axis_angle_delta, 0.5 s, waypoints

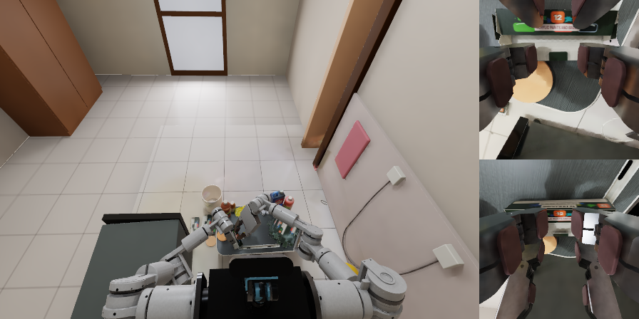R 488 33 58, -12 36 -93, -95 -32 0, 43. L 470 80 53, 6 -16 -98, -94 -34 0, 67. Camera -86 66 1549, 65 -3 -76, -3 -100 2

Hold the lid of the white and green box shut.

right position: 0.1 -0.1 -0.3; rotation: -0.43 -0.26 -0.86 0.5; gripper: 4.3
left position: 0.0 -0.1 -0.1; rotation: -0.46 -0.67 0.58 0.4; gripper: 6.7
